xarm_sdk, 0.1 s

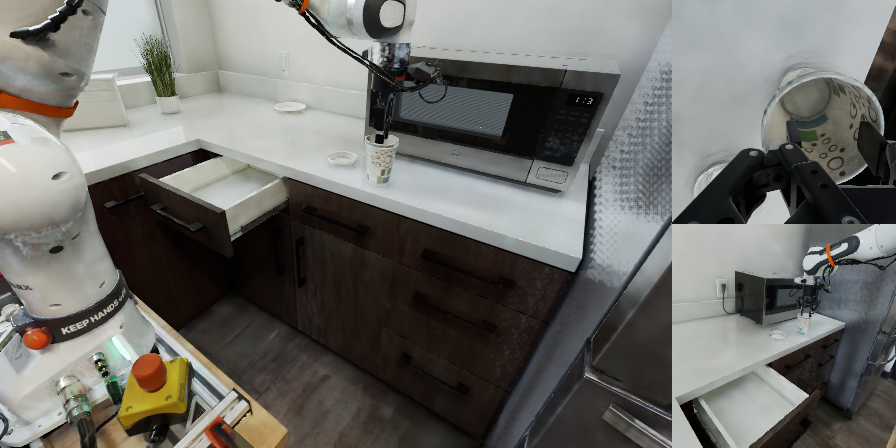R 690 -86 128, -3 1 -100, -94 -34 2, 46. Camera -44 -509 405, 66 51 -55, 62 -78 2
arm.set_servo_cartesian([690.4, -86.0, 128.2, 178.7, 0.8, -70.2])
arm.set_gripper_position(449)

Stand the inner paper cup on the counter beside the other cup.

arm.set_servo_cartesian([693.6, -85.2, 113.4, 180.2, -0.1, -70.3])
arm.set_gripper_position(462)
